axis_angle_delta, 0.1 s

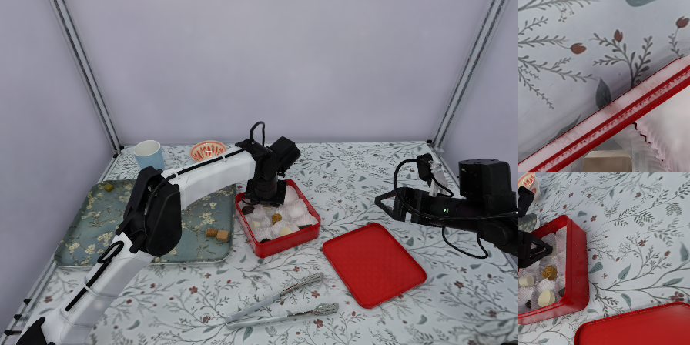R 315 -259 160, 67 53 -52, 29 -83 -48, 92. L 443 24 34, 40 -3 -92, -17 -98 -4, 33. Camera -160 14 667, 75 4 -66, 3 -100 -3

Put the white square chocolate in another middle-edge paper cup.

right position: 0.0 0.0 0.0
left position: 0.3 -0.1 6.7; rotation: -0.69 -0.72 -0.09 6.7; gripper: 3.3
